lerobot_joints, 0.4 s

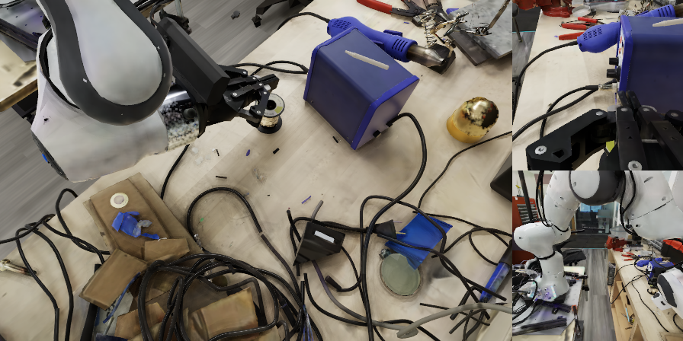R joints -31 41 9 -107 65 102 32, 583 1 107, 17 94 -31, 98 -18 0, 4. Camera 824 -305 555, -30 33 -89, 75 66 0
{"j1.pos": -31.3, "j2.pos": 41.0, "j3.pos": 8.5, "j4.pos": -107.5, "j5.pos": 65.0, "j6.pos": 102.5, "j7.pos": 32.1, "grip.pos": 5}

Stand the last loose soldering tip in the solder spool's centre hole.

{"j1.pos": -32.3, "j2.pos": 43.5, "j3.pos": 9.0, "j4.pos": -104.9, "j5.pos": 65.3, "j6.pos": 99.8, "j7.pos": 32.1, "grip.pos": 0}
